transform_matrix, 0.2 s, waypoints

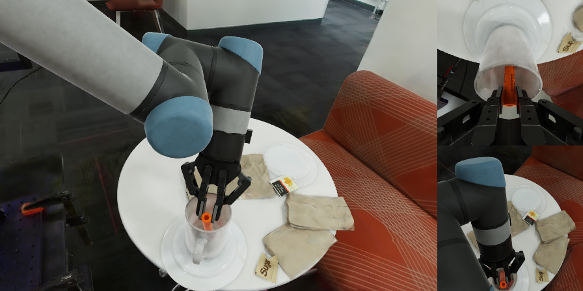R 468 -130 149, -33 -40 -86, 77 -64 0, 17. Camera 329 -390 577, 36 65 -67, 90 -42 8
matrix: 0.551 0.769 -0.325 0.468 0.659 -0.640 -0.397 -0.130 -0.513 0.004 -0.858 0.149; gripper: 0.017

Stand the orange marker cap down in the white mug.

matrix: 0.551 0.765 -0.333 0.468 0.657 -0.644 -0.392 -0.130 -0.514 -0.002 -0.858 0.148; gripper: 0.030
